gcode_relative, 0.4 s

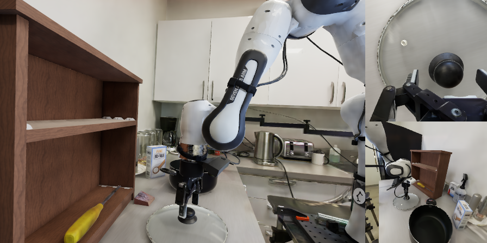R 495 -5 55, 0 0 -100, 28 96 0, 87. Camera 424 530 354, 19 -98 -4, -98 -20 5

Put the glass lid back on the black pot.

G91 G1 X0.1 Y-0.7 Z-0.6 A-0.3 B0.0 C-0.2 S87.1
